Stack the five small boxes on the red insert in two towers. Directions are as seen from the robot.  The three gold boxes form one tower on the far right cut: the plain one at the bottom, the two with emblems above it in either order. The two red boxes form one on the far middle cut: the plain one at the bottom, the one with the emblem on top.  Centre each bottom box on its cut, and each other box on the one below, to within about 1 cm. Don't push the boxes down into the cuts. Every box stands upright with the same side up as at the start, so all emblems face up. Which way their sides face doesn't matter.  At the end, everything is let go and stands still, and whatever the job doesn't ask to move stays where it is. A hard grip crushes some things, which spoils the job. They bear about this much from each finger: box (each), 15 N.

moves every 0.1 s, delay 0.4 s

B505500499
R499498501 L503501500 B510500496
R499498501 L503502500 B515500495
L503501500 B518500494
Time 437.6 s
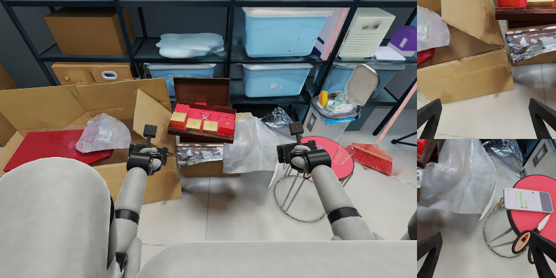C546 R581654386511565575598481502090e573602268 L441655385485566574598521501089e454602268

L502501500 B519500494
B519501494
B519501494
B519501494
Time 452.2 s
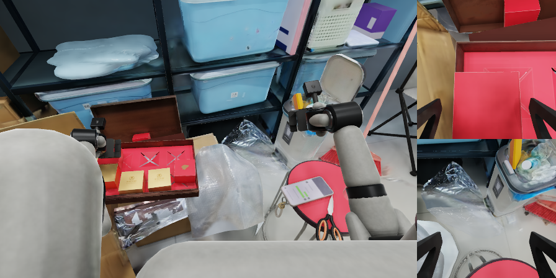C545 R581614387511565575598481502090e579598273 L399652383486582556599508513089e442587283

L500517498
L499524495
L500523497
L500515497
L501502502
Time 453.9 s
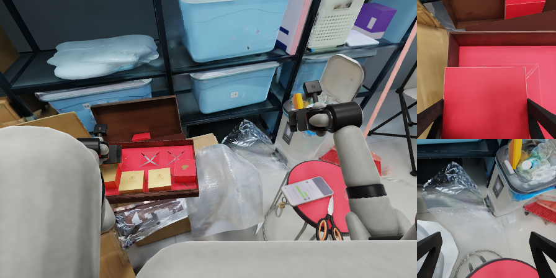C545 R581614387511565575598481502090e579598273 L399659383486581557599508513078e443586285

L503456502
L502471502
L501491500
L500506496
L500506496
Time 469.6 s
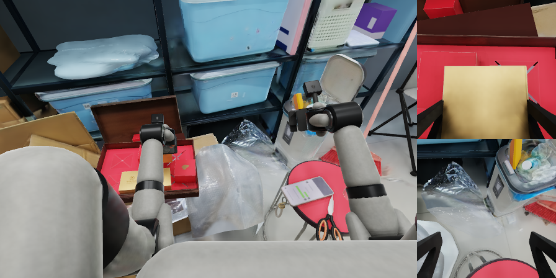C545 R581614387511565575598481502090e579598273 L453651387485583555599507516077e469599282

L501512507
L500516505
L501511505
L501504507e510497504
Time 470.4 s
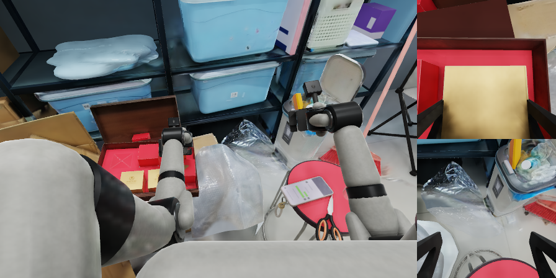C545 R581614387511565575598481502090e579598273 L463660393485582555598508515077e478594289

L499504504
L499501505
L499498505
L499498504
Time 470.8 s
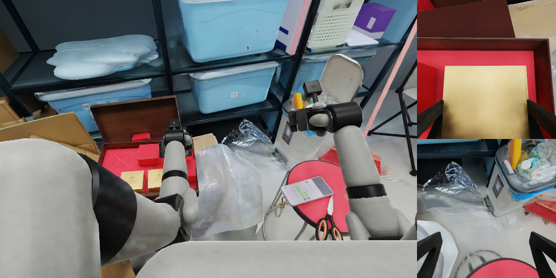C545 R581614387511565575598481502090e579598273 L464664393486582555599507515077e480593290

L499498504
L499498504
L500498503
L500498503
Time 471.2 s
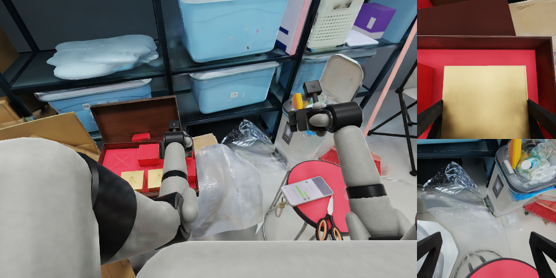C545 R581614387511565575598481502090e579598273 L464664393486582556599507514078e480593290

L500499502
hold
hold
hold
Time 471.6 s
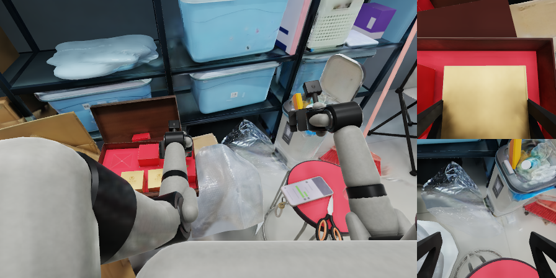C545 R581614387511565575598481502090e579598273 L464664394486582556599507514078e480592290

L500501500500500500512
L500501500500500500512
L500501500500500500509
hold
hold
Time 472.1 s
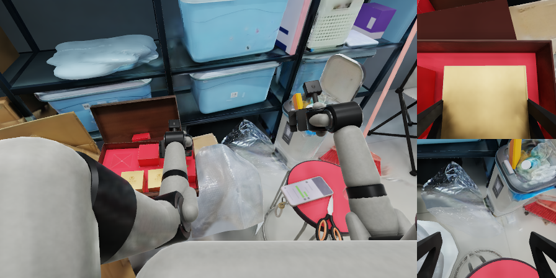C545 R581614387511565575598481502090e579598273 L464664394486581557599508514079e480592290

hold
hold
L501498500
L501496500
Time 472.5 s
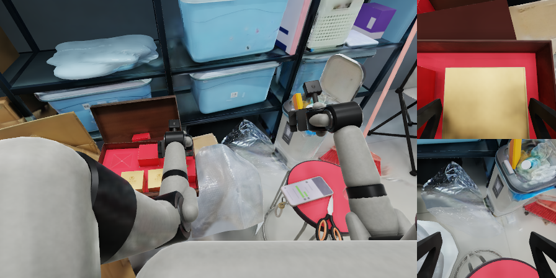C545 R581614387511565575598481502090e579598273 L464664394486581557599508514089e480592290

L501492501
L502491499
L501488495
L500489489498500499500
L496495474496499499500e507518479
L491499464495498499500e505522472
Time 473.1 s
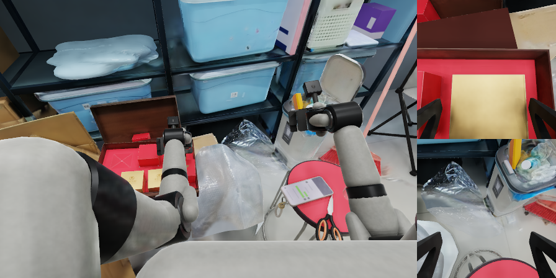C545 R581614387511565575598481502090e579598273 L463659396485580558599508515089e481593289

L492504464495498499500
L496506465495499499500
L491502463495499499500
L491501462495499498500
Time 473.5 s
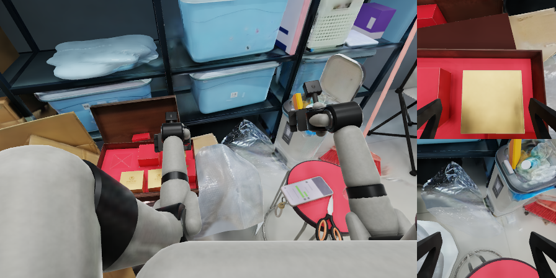C545 R581614387511565575598481502090e579598273 L461653391484581557598508516089e482597285

L491506464495499499500
L494509469496499499500
L497509473496499499500
L498507478497500498500
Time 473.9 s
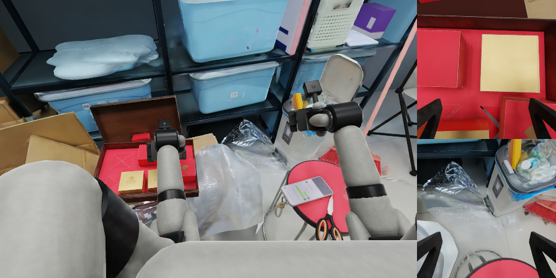C545 R581614387511565575598481502090e579598273 L458652378483584552598508518089e481603275

L500505483497500498500
L501505489
L502506491
L501507491
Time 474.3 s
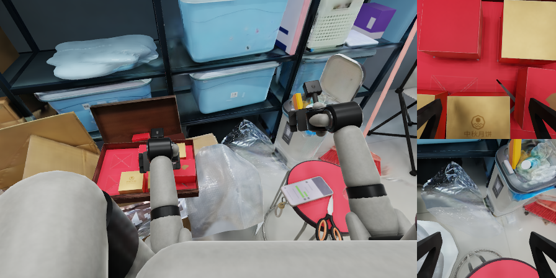C545 R581614387511565575598481502090e579598273 L454653367482586548597509520089e480607268

L501508491
L502508491
L501506492499500499500
L501507492
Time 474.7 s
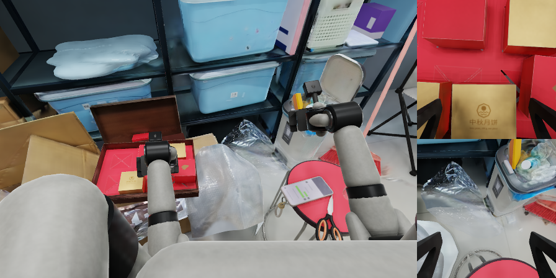C545 R581614387511565575598481502090e579598273 L452654364482587546597510521089e479608265

L501505494
L502504496
L502502499
L503502499
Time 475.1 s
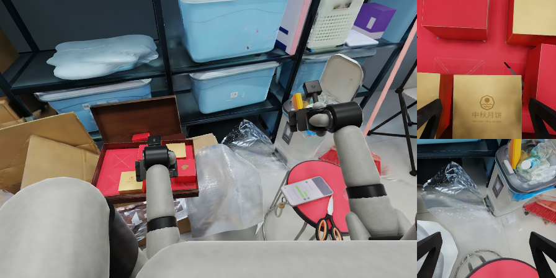C545 R581614387511565575598481502090e579598273 L452656361482587545597510521089e479608263

L503502499
L503502499
L502502499
L501502499
L501502499
hold
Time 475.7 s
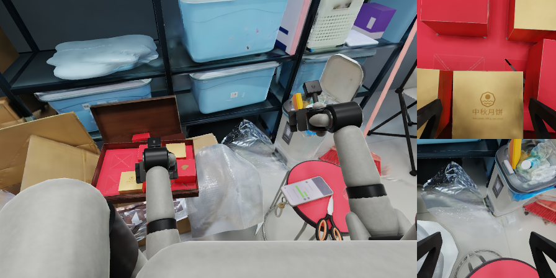C545 R581614387511565575598481502090e579598273 L452657360482588545597509521089e479609262

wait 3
L501508500499500499500
L501515499
L501520500
L498520499
L499513499
L500507499
L500503500500500500495
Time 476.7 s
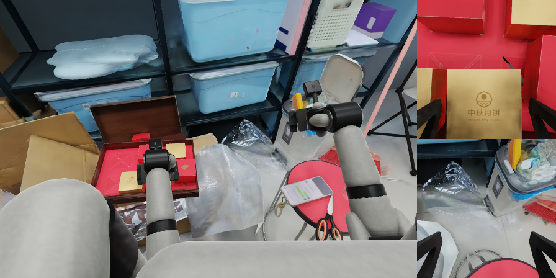C545 R581614387511565575598481502090e579598273 L453660360483588545598509520089e479609262

L499503500500500500495
L499503500500500500494
L500503499500500500494
L500503500500500500494
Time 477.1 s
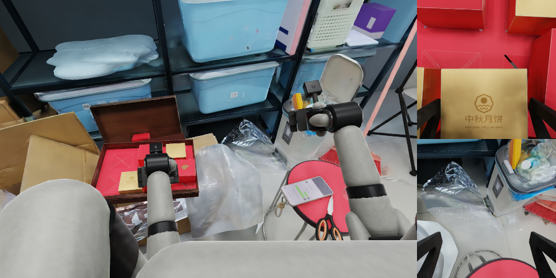C545 R581614387511565575598481502090e579598273 L453663359483588544598509520088e479609262

L500502499500500500495
L500502499
L500502499
L500502499
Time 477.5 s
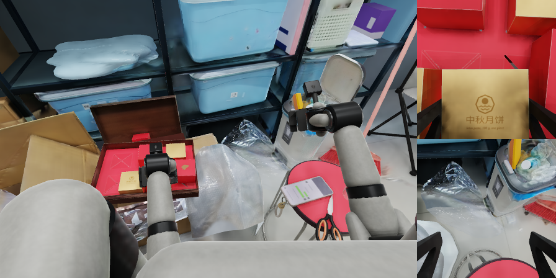C545 R581614387511565575598481502090e579598273 L452663360483588545598509520080e479609262

L500502499
L500491500
L501480500
L503461502
L505450504
L503466504
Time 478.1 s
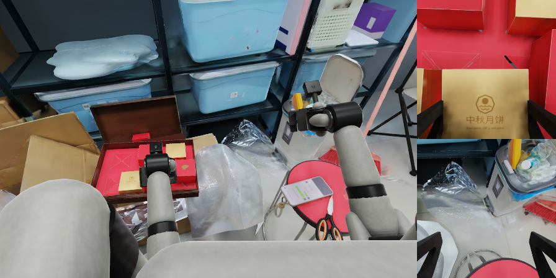C545 R581614387511565575598481502090e579598273 L452663359483588545598509520077e479609262

L499484505
L500497502
hold
hold
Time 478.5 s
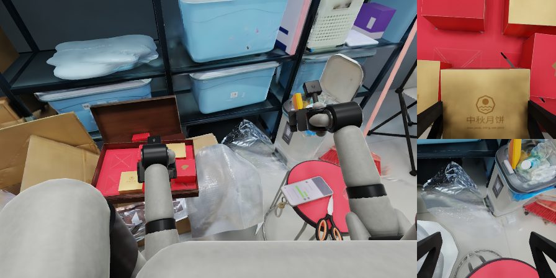C545 R581614387511565575598481502090e579598273 L454650359484588544598507521077e478609262

hold
hold
hold
hold
hold
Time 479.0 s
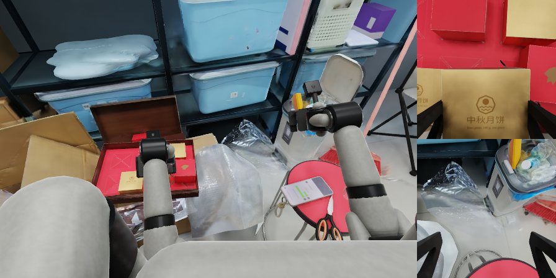C545 R581614387511565575598481502090e579598273 L453649360484588545598508520077e478608263

L503501512
L507501523500501500500
L510500534500502500500
L508494541
L507495539502501501500
L507497538
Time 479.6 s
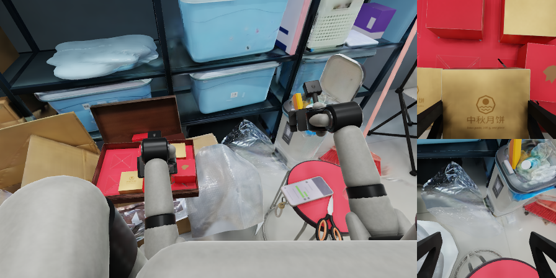C545 R581614387511565575598481502090e579598273 L455650360485589543598507519077e478608265

L507498538501501501500
L508497536
L504495525
L503497520501501501500
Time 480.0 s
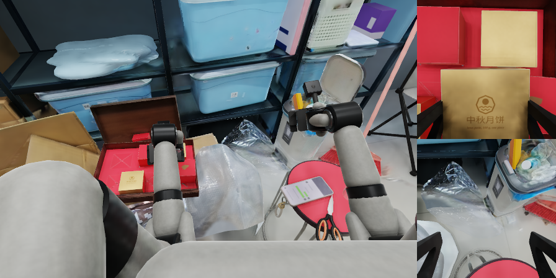C545 R581614387511565575598481502090e579598273 L460650374487589543598507516077e480602277

L502501518
L503501518
L503497518
L502497516
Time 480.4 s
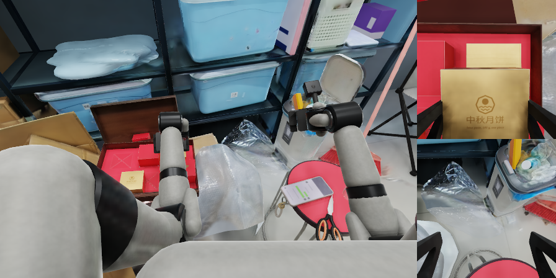C545 R581614387511565575598481502090e579598273 L463650385488589544599507514078e481595287

L501499512
L499499507
L499501506
L499505505
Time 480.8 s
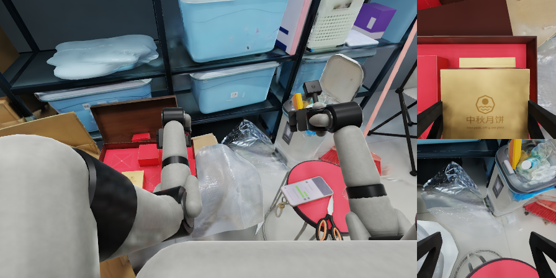C545 R581614387511565575598481502090e579598273 L465650391488589543599507514078e482590293

L499507505
L500506506501501500500
L499502505
L499502502
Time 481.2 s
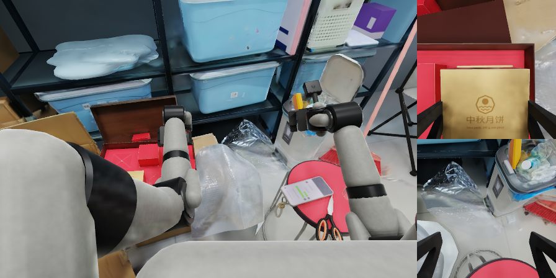C545 R581614387511565575598481502090e579598273 L465651393488589544599507514078e482587295

L498502501
L499502501
L499502501
L499502501
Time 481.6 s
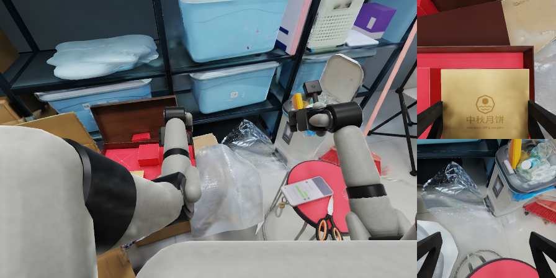C545 R581614387511565575598481502090e579598273 L466652394488589544599507513078e482586297

L499502500
L499502500
L499502500
hold
hold
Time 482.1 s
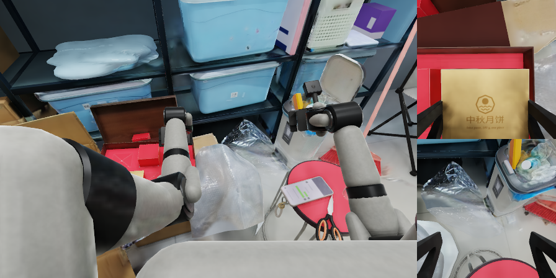C545 R581614387511565575598481502090e579598273 L466652395488589545599507513078e482586297

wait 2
L498501499
L496501498
L496500499
L497499501
L500498502500500501512
L501499500500500500512
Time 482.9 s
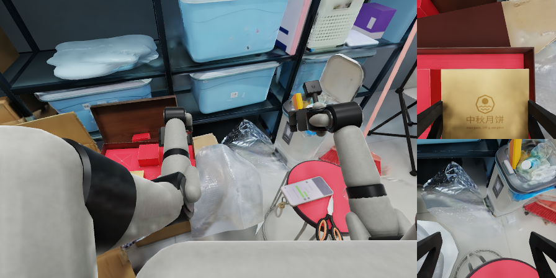C545 R581614387511565575598481502090e579598273 L465652395488589545599507513078e482586297

L501501499500500500509
hold
L501498502
hold
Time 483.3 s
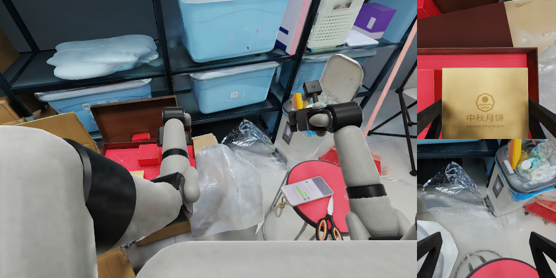C545 R581614387511565575598481502090e579598273 L464652395488589545599507513084e481586296

hold
L501498500
L501496500
L502493500
L502493498
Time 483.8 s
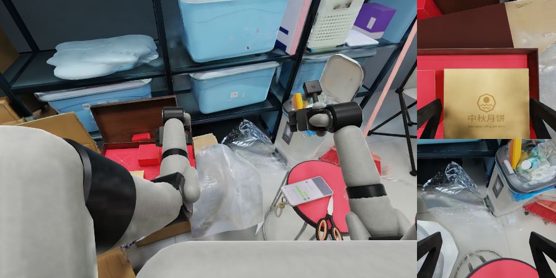C545 R581614387511565575598481502090e579598273 L464652395487588545599507513089e481586296

L504489496
L505485495
L511491483
L516498472498502499500
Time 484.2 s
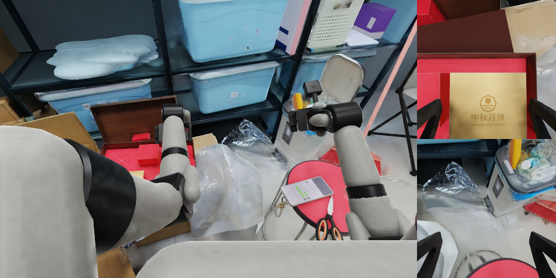C545 R581614387511565575598481502090e579598273 L464648396487588546599508513089e481586296

L518514464497502499500
L516524464497502500500
L510524469
L508524474498501501500
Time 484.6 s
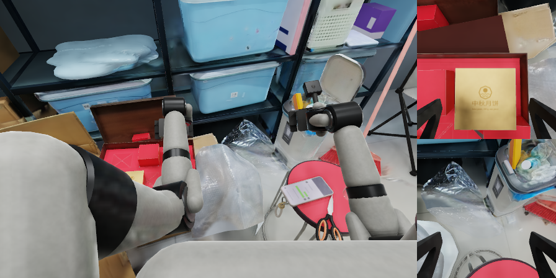C545 R581614387511565575598481502090e579598273 L466641393487587547599508513089e483590292

L505522480
L505520484
L504517487500501500500
L503512490
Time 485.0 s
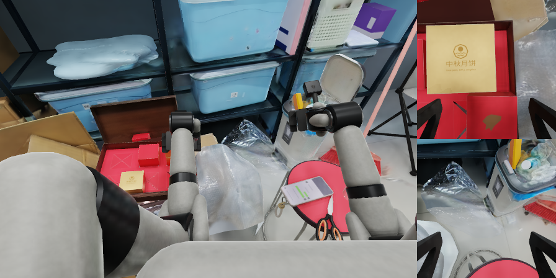C545 R581614387511565575598481502090e579598273 L473647382489588546599507510089e485598282

L502510494
L503510495
L503509496
L503510495
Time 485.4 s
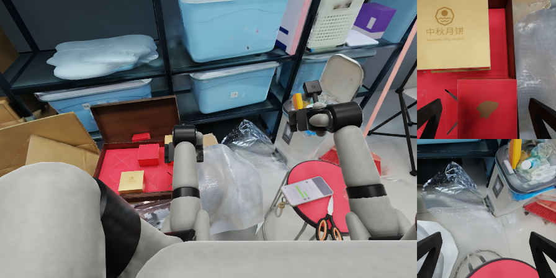C545 R581614387511565575598481502090e579598273 L475653375489589545599507509089e486602276

L502510496
L502510496
L502507497e506502497
L502505497e505501498
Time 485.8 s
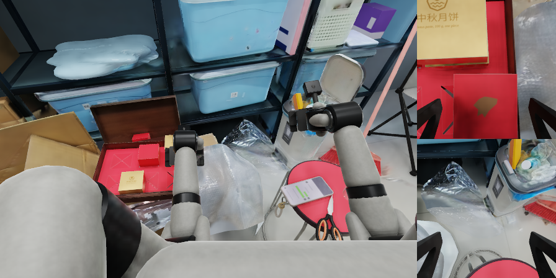C545 R581614387511565575598481502090e579598273 L476656374490589545599507509089e486603274

L504504499
L503502501
L502502501
L502502500
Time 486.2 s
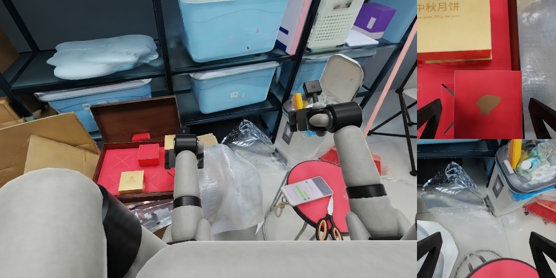C545 R581614387511565575598481502090e579598273 L475658372488588545599509509089e487603273

L502502500
L502502500
L502502500
L501502500
L501502500
L501502499
L501502499
L500502499
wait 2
L499508500
L499515500
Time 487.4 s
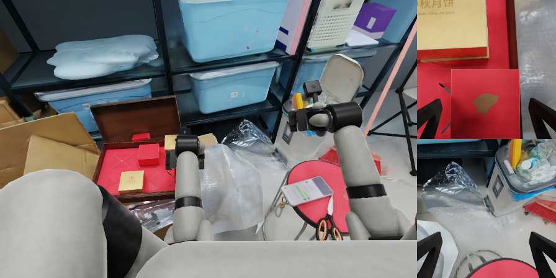C545 R581614387511565575598481502090e579598273 L476658372489588545599508509089e488603273

L499518499
L496517499
L496510499
L496505499
L496500501500499501495
L496500501500499501495
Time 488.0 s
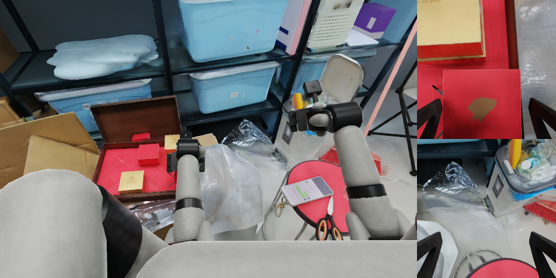C545 R581614387511565575598481502090e579598273 L476663373489588546599508508089e488603273

L497501500500499501494
L498502500500499500494
L498501500500499500494
L499501500500500500494
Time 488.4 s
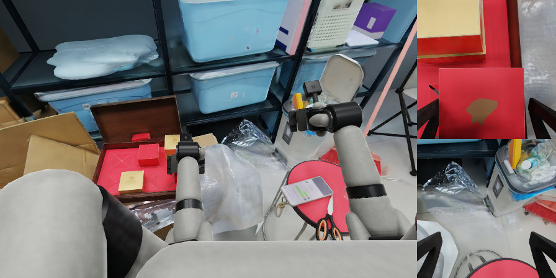C545 R581614387511565575598481502090e579598273 L476665372489589545599508508084e488603273

hold
hold
hold
hold
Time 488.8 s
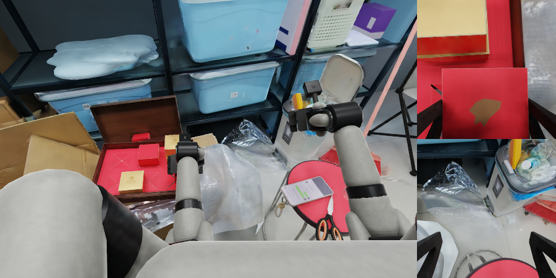C545 R581614387511565575598481502090e579598273 L475665372488588545599508509078e488603273

hold
L500490500
L500478500
L501461502
L502453502
L500469502
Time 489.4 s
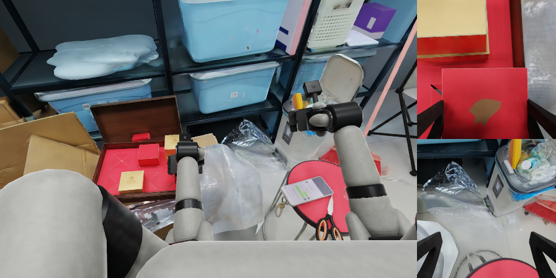C545 R581614387511565575598481502090e579598273 L475665372488589545599508509077e488603273

L499487504
hold
L499502498
L500502498
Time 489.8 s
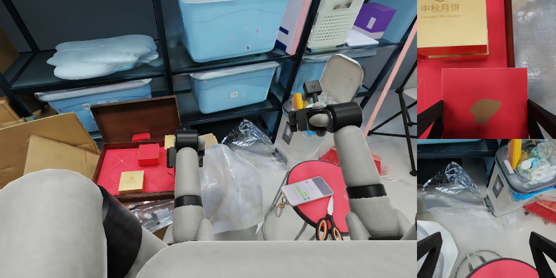C545 R581614387511565575598481502090e579598273 L476652372489589545599508509077e487603273

L500502498
L500502499
hold
hold
hold
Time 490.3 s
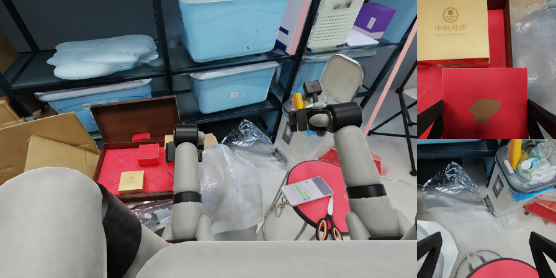C545 R581614387511565575598481502090e579598273 L476649373489588546599508509077e487603274

L496490496
L492480492
L485465491
L481460489501499500500
L473464495
L469467503501499500500
